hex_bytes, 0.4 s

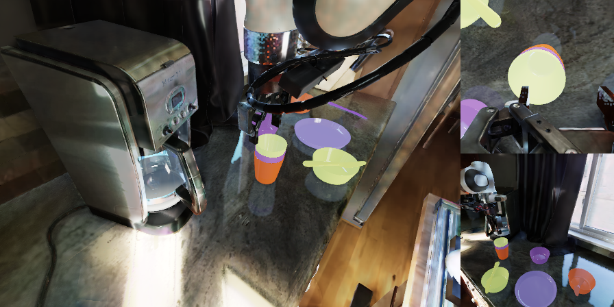R 86 280 429, 9 99 9, -71 13 -70, 75. Camera 446, 2 62 78, 100 -3 0

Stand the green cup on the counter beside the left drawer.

7FB82A9658028017FF983
